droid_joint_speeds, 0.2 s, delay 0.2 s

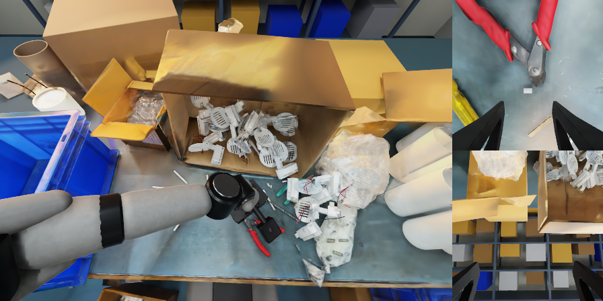R joints 52 71 127 -142 5 -67 -69, 279 -260 424, 78 -2 -62, 2 100 0, 89. L joints -52 24 -84 -92 -30 12 -64, 365 -11 38, -4 -2 -100, -58 81 1, 45. Camera 240 39 590, 50 0 -86, 0 -100 0

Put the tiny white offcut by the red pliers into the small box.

[0.00, 0.00, 0.00, 0.00, 0.00, 0.00, 0.00, 0.01, 0.03, -0.02, 0.02, 0.10, 0.00, -0.15, 0.03, 0.71]
